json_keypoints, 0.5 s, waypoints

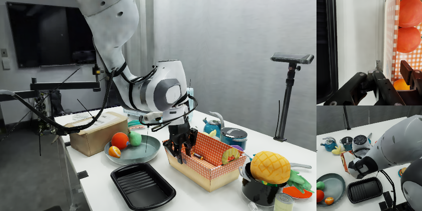R 577 93 80, 17 -1 -98, 98 -6 17, 36. Camera 104 -407 457, 57 78 -26, 80 -60 -3
{"arm": {"points": [555.9, 95.0, 198.1, 549.3, 95.2, 75.1, 603.9, 91.7, 84.7]}}

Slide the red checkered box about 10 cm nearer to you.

{"arm": {"points": [556.1, 95.0, 198.4, 566.9, 94.1, 78.5, 586.6, 92.8, 81.9]}}
